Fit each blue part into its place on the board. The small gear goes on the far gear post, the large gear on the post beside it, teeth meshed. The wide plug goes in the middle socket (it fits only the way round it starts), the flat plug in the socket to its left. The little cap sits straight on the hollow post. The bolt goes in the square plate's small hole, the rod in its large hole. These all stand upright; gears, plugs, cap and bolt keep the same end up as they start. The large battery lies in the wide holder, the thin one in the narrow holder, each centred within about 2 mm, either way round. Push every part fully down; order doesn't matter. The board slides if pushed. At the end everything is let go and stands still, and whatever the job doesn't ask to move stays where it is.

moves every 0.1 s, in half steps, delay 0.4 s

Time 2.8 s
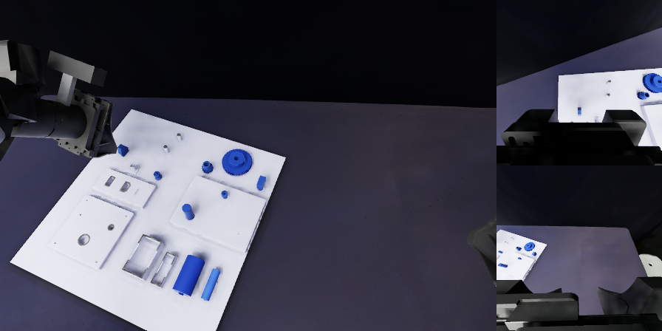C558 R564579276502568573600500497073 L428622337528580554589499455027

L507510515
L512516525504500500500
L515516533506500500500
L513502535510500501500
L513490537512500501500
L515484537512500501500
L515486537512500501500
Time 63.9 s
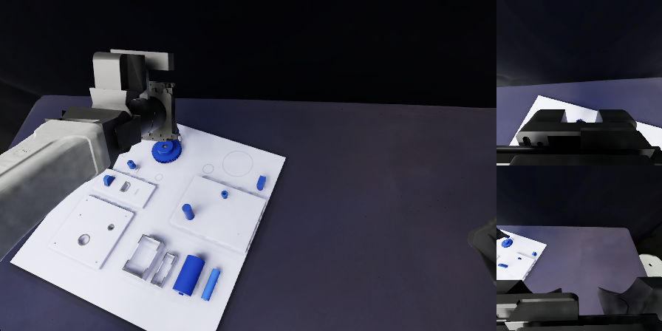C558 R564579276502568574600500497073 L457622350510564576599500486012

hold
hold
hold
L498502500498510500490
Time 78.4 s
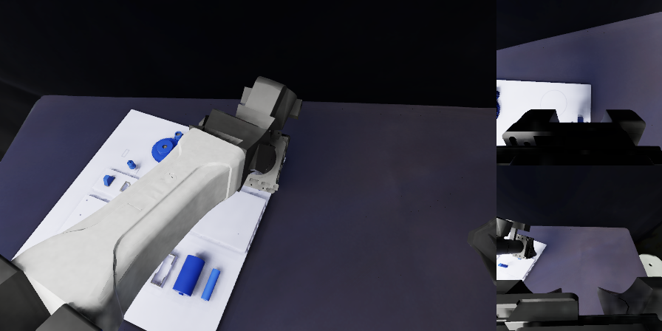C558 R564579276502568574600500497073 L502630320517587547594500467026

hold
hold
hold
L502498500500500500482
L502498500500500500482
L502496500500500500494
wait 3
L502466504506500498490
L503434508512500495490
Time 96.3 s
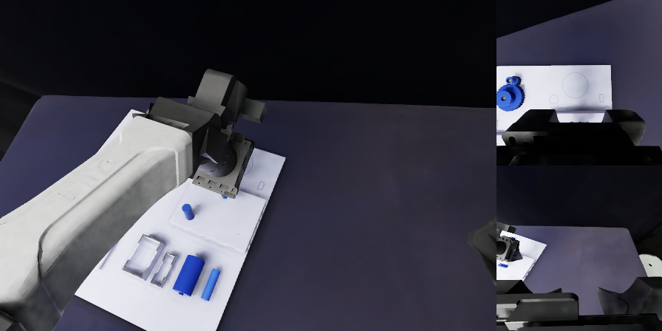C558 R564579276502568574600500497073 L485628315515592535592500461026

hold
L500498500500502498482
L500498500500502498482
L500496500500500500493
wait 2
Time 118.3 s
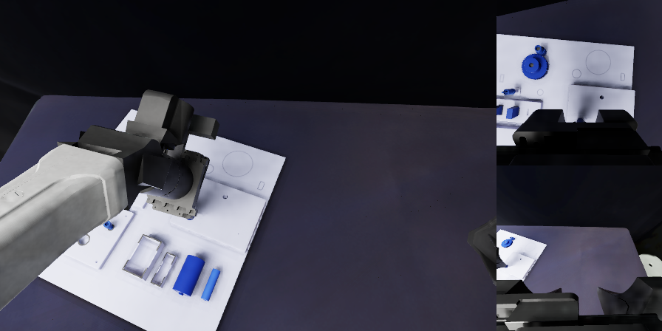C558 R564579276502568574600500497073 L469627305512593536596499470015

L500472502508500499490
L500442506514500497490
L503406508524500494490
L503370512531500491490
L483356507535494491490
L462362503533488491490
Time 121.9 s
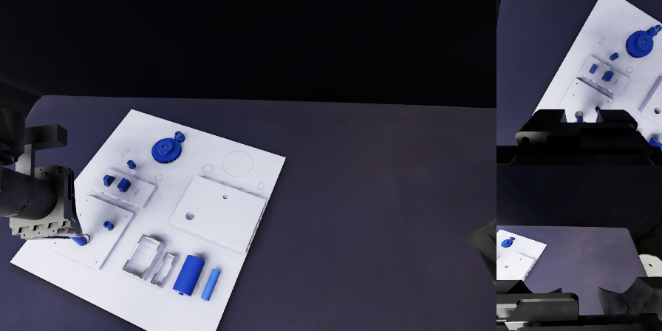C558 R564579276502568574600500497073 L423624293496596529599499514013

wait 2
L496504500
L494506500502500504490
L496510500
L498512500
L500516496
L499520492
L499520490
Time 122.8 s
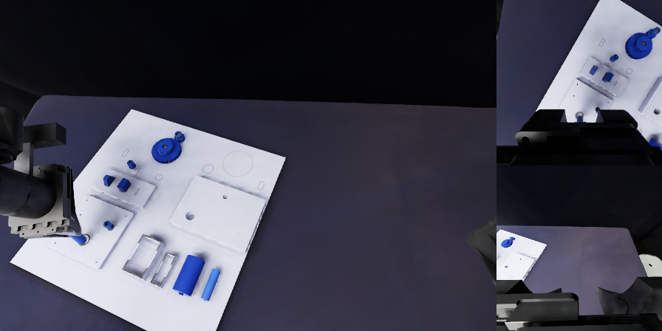C558 R564579276502568574600500497073 L422623294496595530599499514013

L499518490
L501516490
L501514490
L501512490
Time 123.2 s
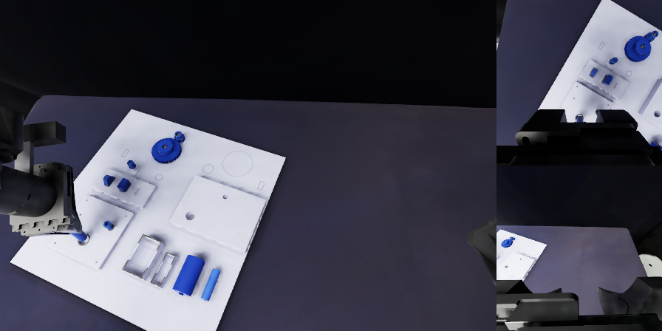C558 R564579276502568574600500497073 L422624295496595531599500514013

L502506496
L500504498
hold
hold
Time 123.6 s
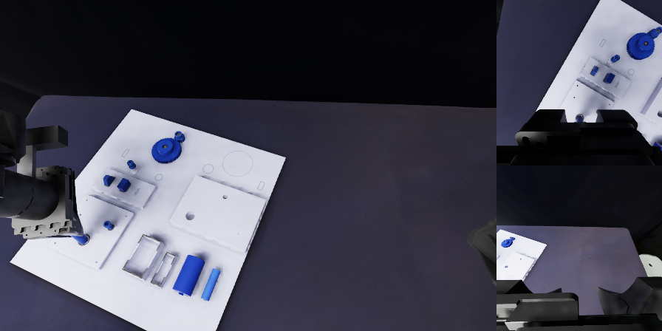C558 R564579276502568574600500497073 L422625294496595531599500514013

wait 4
L500504498
L500504498
L500506500
L500506500
L498506502
L498506504
L498506504
L500504506
L498500506
L499496508
L499494508
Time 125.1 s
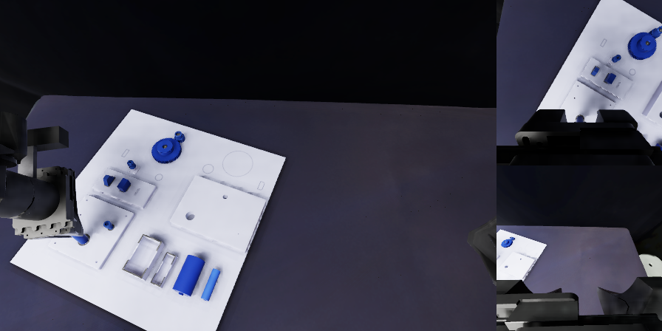C558 R564579276502568574600500497073 L422626295495595531599500514013

L499492508
L499492508
L499492508
L499492508
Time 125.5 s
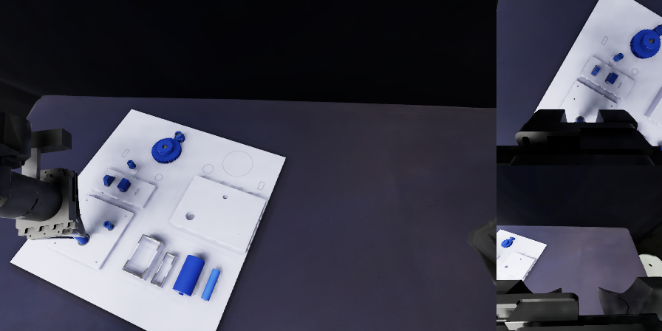C558 R564579276502568574600500497073 L422627295495595530599500514013

L499492508
L498492506
L498492506
L498492506
L498494506
L500494506
L498494506
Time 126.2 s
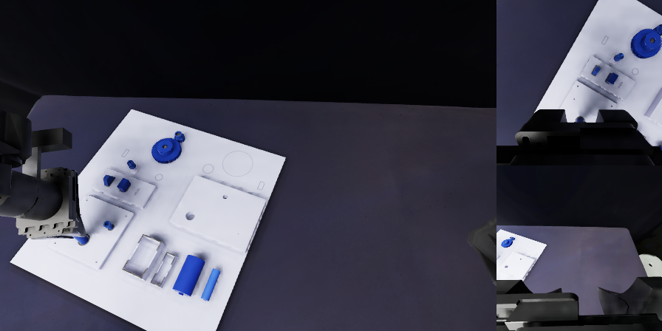C558 R564579276502568574600500497073 L422627295496596529599500514013

L498494506
L498496506
L498496506
L500496506
L498496506
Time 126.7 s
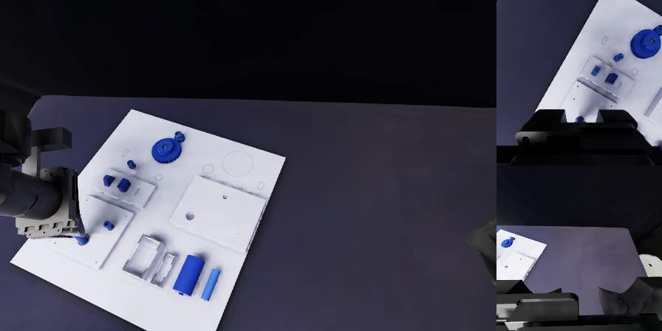C558 R564579276502568574600500497073 L422627295496596529599500514013

L498496506
L498498504
L500498506
L500498506
L498498504
L498498504
L498498504
L500498504
L500500502510500501490
L502504500516500503490
L500510498520500502490
L500510498518500503490
L500516500512500501490
L502522500506500500490
L502522500
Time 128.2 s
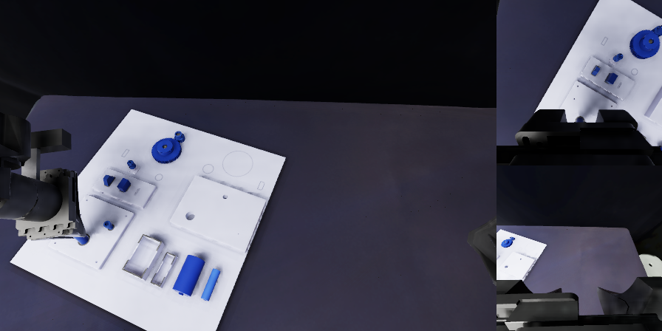C558 R564579276502568574600500497073 L422627294495594533599500514013

L502522500
L500500500500500500490
hold
hold
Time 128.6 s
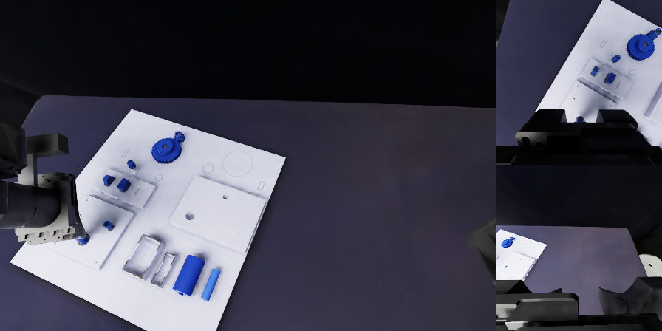C558 R564579276502568574600500497073 L422627294494593537599500514013

hold
L500500500500500500514
L500500500500500500513
L500500500500500500512
L503504490
L507508481492500497500
L506510479492500497500
L506510479492500497500
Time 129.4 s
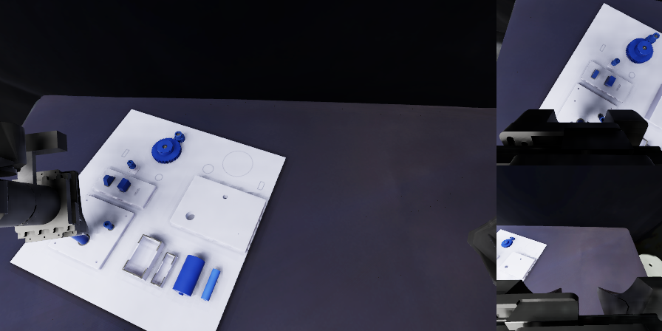C558 R564579276502568574600500497073 L421627296493592540599501514027

L505510482492500497500
L505480488502500498500
L503452494510500501500
L502418502522502502500
L500392506532500503500
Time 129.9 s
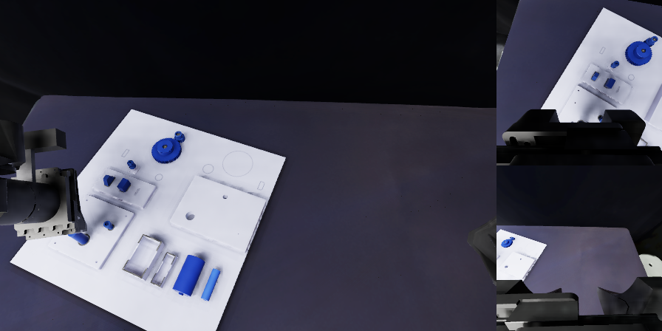C558 R564579276502568574600500497073 L421627296493592539599501514025

L522396498528506504500
L545418488520512502500
L584470469498524502500
L616512452480532500500
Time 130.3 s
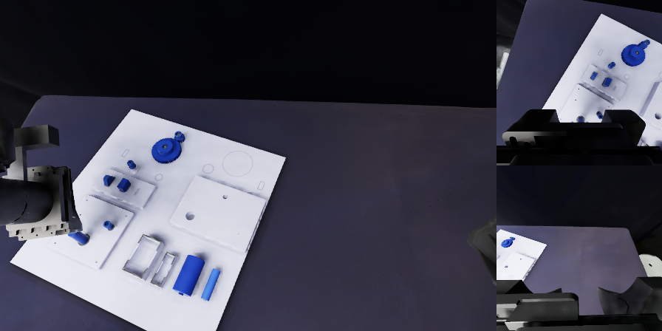C558 R564579276502568574600500497073 L421618296492588546599501514025

L633530439472536500500
L631530433470536500500
L625524434472534502514
L621520436472532502514
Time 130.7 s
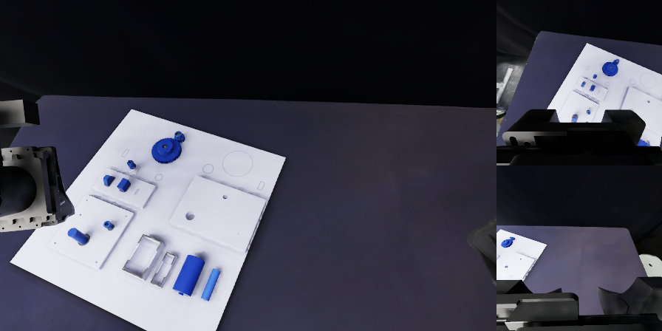C558 R564579276502568574600500497073 L429607296495584554600501507025

L616518440472532502508
L614518448472534502500
L585536461472522504500
L560554467472510506500
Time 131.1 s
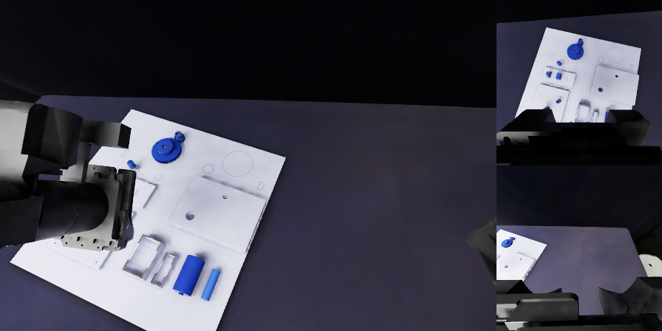C558 R564579276502568574600500497073 L452610287507590543599501483036

L526560478475500508500
L509556485479496508500
L504536496486496505500
L504522504492496503500
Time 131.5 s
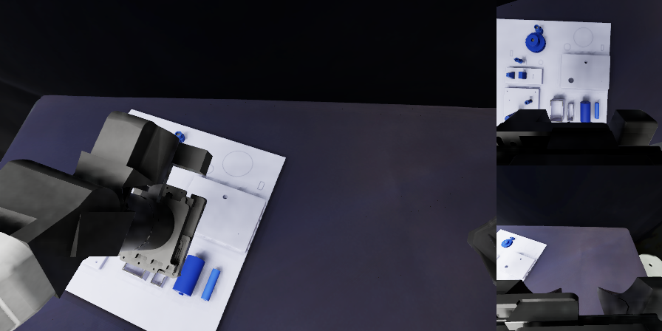C558 R564579276502568574600500497073 L471614279510596527593500464040

L505510508
L507504507
L504502506
L504502506
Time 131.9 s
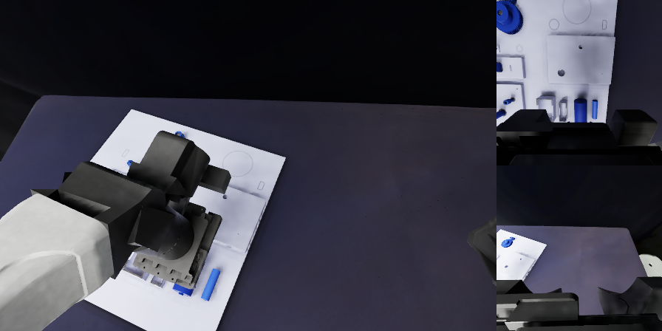C558 R564579276502568574600500497073 L471622276506598517594500465040

L504502506
L505502508
L504502506
L504504504
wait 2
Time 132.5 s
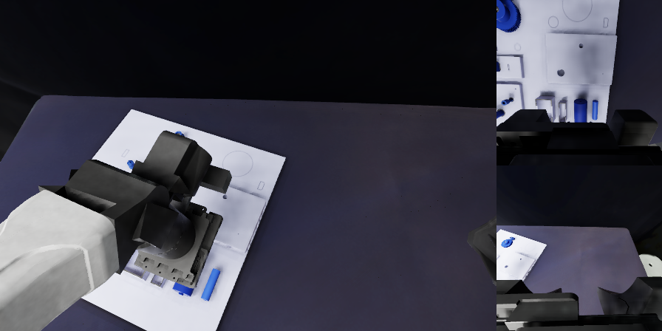C558 R564579276502568574600500497073 L471622277506599516594500465040

hold
hold
hold
L505508508506500498500
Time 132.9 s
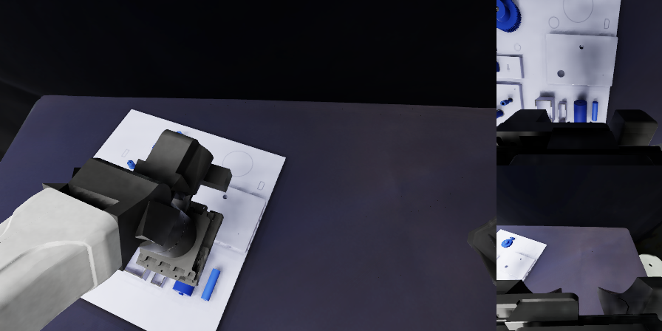C558 R564579276502568574600500497073 L471623277506599516594500466040

L507516511508500495500
L507524509508500497500
L502530502
L500530498
L500526496
L499526492496502502500
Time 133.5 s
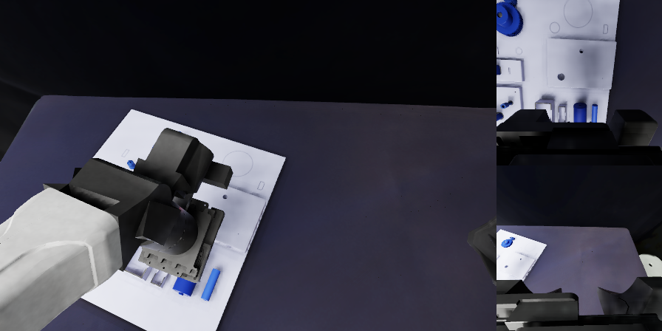C558 R564579276502568574600500497073 L472623279507598519594500466040

L497528488494502502500
L495530484492502503500
L495526484492502503500
L495518484494502502500
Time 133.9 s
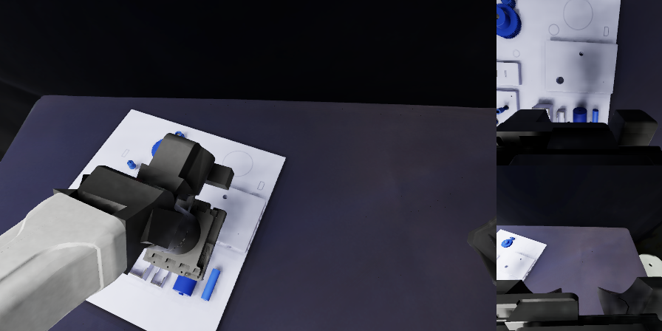C558 R564579276502568574600500497073 L473626280508598520594499467040

L495514486
L495510486
L495512486
L495510486
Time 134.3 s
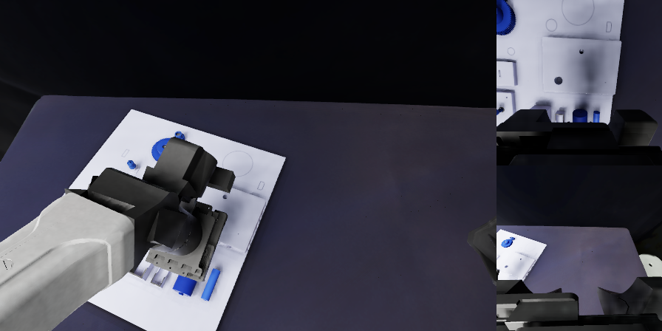C558 R564579276502568574600500497073 L472628280507598519594500467040

L495508488
L498504494
hold
hold
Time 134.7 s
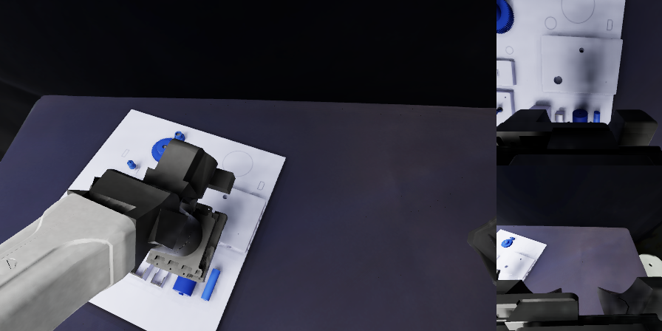C558 R564579276502568574600500497073 L472629279507598518594500467040

hold
hold
hold
L500498500500500500486
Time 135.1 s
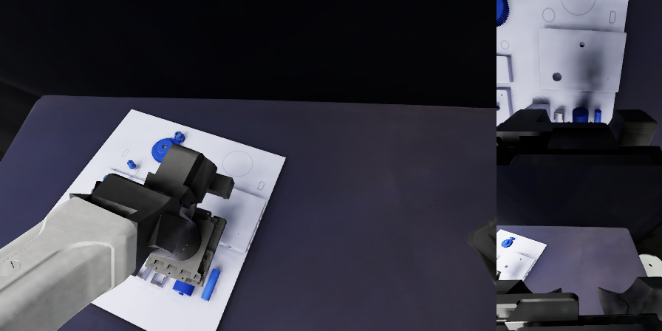C558 R564579276502568574600500497073 L472630278506598517594500466040

L500498500500500500486
L500498500500500500495
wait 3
L502468506510500497489
L505440512517500493490
L507416513525500488490
L507402515529500486491
L474418520518502495491
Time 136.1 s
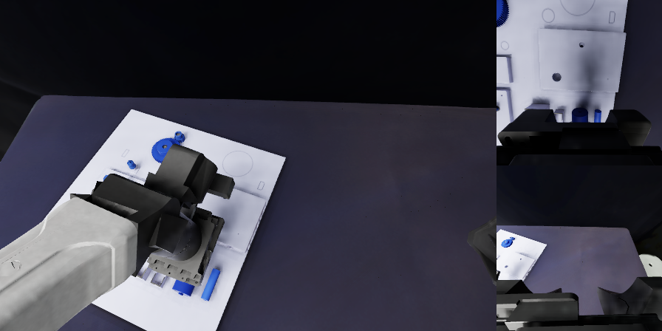C558 R564579276502568574600500497073 L472630278506598517594500466030

L440440527502502502491
L400468532479504514490
L369486537464506521490
L389520519457508520490
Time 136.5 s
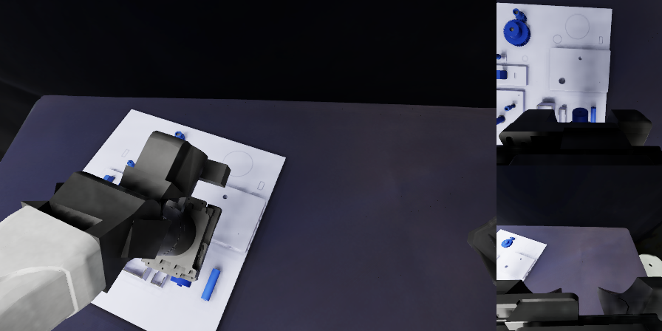C558 R564579276502568574600500497073 L473619280511595528594499466029

L419546489455510516490
L457550467461510511490
L484542473470508506490
L491524489482504503490
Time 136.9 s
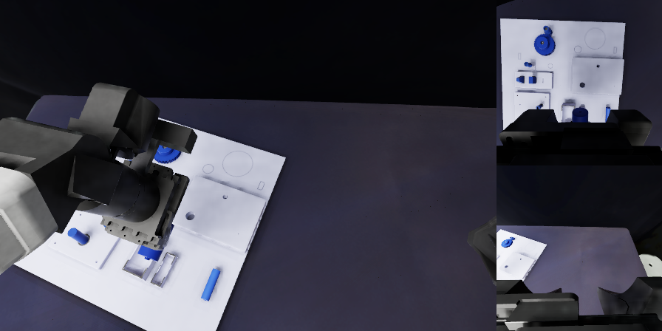C558 R564579276502568574600500497073 L456614290506597522594502467029

L494514500490502503490
L496504504
L497500506
L497498506
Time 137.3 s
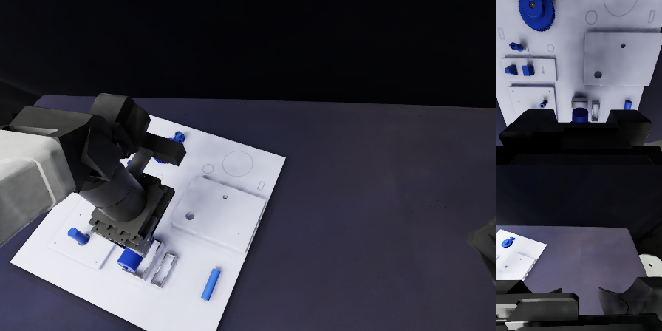C558 R564579276502568574600500497073 L451622285501600504593500463029

L497498506
L497500506
L498500506
L498500504
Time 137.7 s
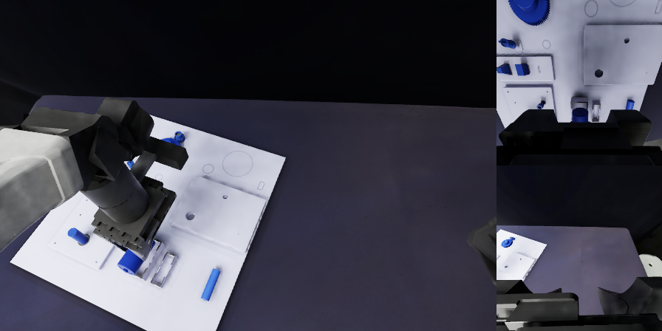C558 R564579276502568574600500497073 L451623285501600502592500462029

hold
hold
hold
hold
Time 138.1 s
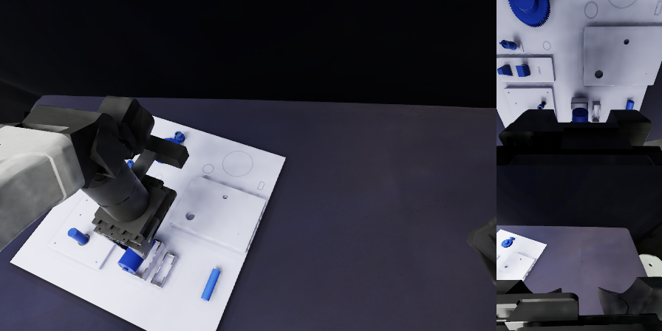C558 R564579276502568574600500497073 L451623286501600501592500462029

hold
L498506500
L496510500498498500490
L498512500
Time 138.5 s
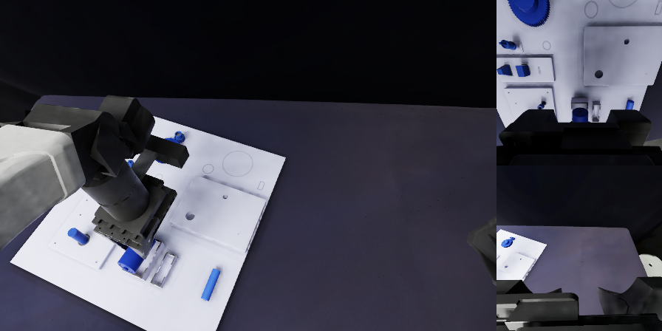C558 R564579276502568574600500497073 L451623286501600501592500462029

L498514500496498502490
L498512504
L500508506
L503504510
L503502512
L503502514504498500490
L503504512
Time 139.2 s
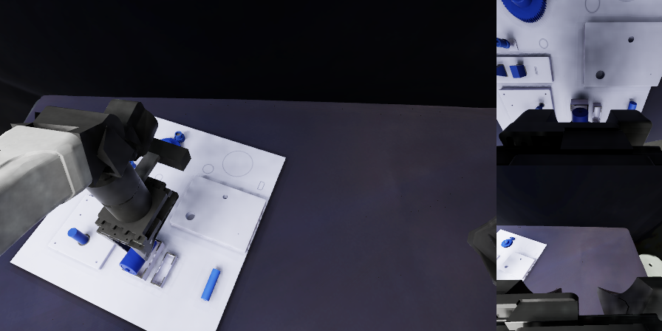C558 R564579276502568574600500497073 L451625286500600499592499462029

L502506506508498497490
L502508506512500495490
L502510504519500492490
L502506504527500490490
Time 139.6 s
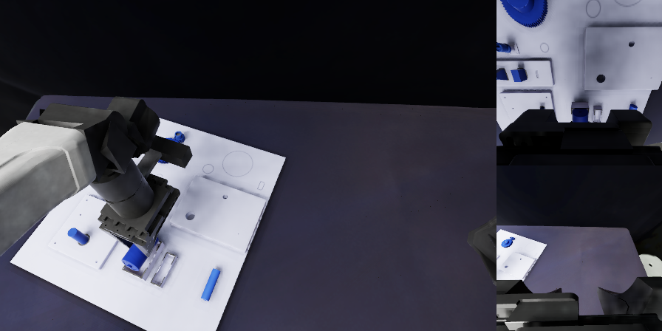C558 R564579276502568574600500497073 L452625287500600499592499462029

L503496508531498489490
L503496508527500488490
L503502508519500490490
L503508508515500493490
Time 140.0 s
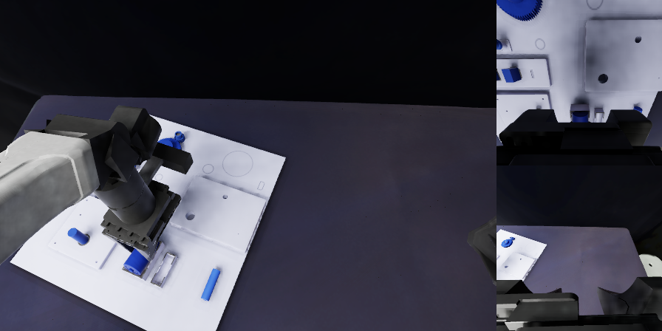C558 R564579276502568574600500497073 L451629286501600502592500462029

L503510508512500495490
L503516508510500495490
L500522506510500495490
L500522506510500495490
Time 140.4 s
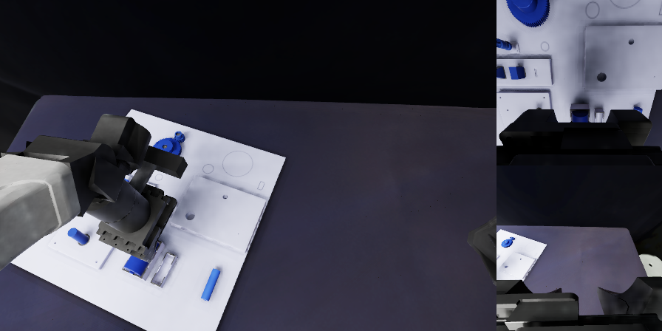C558 R564579276502568574600500497073 L451629286504599510592500462029

L500500500500500500490
L500500500500500500490
hold
hold
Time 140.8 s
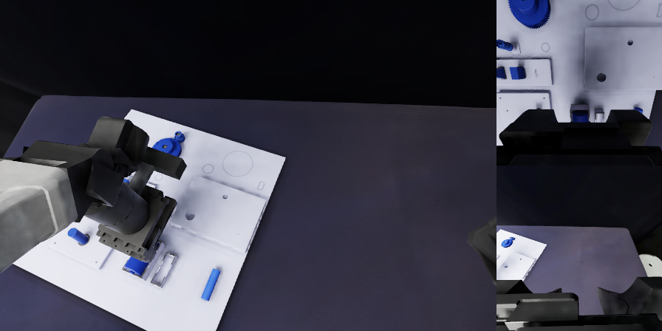C558 R564579276502568574600500497073 L451629286505599512592500462029

hold
L500500500502500500514
L500500500502500500512
L500500500500500500509
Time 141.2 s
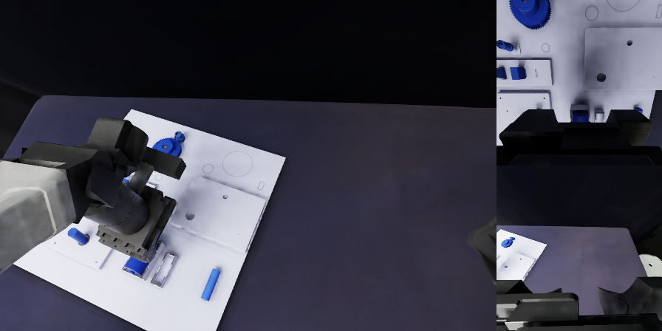C558 R564579276502568574600500497073 L451629286505599512592500462029

L504502498
hold
hold
hold
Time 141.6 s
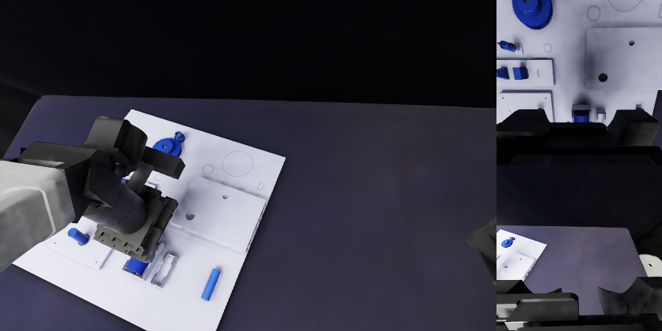C558 R564579276502568574600500497073 L451629286504599513592501462041

hold
L500478504508500499500
L501454508516500497500
L501426512524500496500
